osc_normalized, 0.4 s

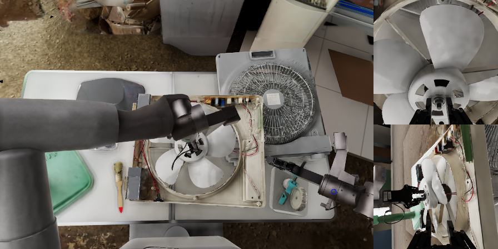R 277 -274 233, 47 76 -45, -8 -47 -88, 26. L 349 -43 165, 2 -10 -99, -93 -36 2, 24. Camera 158 3 979, 30 -4 -95, -1 -100 4

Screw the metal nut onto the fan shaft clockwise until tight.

[0.000, 0.000, 0.000, 0.000, 0.000, 0.000, 0.27, -0.001, 0.000, -0.019, 0.003, -0.036, -0.192, 1.00]
